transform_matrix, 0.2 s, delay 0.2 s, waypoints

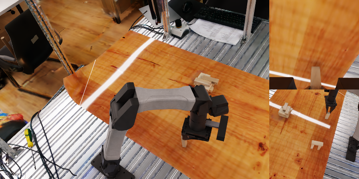R 262 -185 82, -6 5 -100, -95 -32 4, 21. Camera -165 -516 1002, 41 53 -74, 63 -76 -19
matrix: 0.322 -0.945 -0.056 0.262 -0.945 -0.324 0.046 -0.185 -0.062 0.038 -0.997 0.082; gripper: 0.021

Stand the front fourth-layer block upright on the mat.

matrix: 0.337 -0.941 -0.041 0.264 -0.939 -0.339 0.059 -0.183 -0.069 0.018 -0.997 0.074; gripper: 0.013
